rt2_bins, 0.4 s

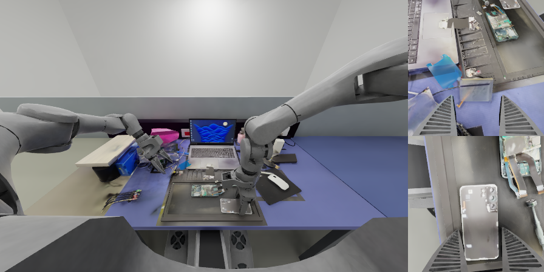R 68 -141 18, 3 -2 -100, 100 -5 3, 69. L 278 255 50, -11 -52 -85, -98 21 0, 81. Base. Camera -236 26 573, 86 0 -51, 0 -100 0

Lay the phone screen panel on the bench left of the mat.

0 127 128 127 128 129 128 107 129 127 129 127 127 128 81 128 128 128
